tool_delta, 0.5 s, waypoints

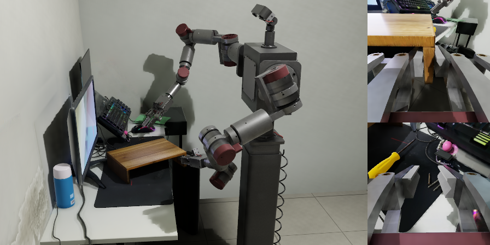R -203 781 2096, -55 57 -61, -74 0 67, 30. L -7 815 1756, -55 26 80, 82 0 57, 13. Camera 856, 0 34 94, 100 0 0

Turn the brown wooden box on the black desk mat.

R519456502508521443501 L500500500500500500487
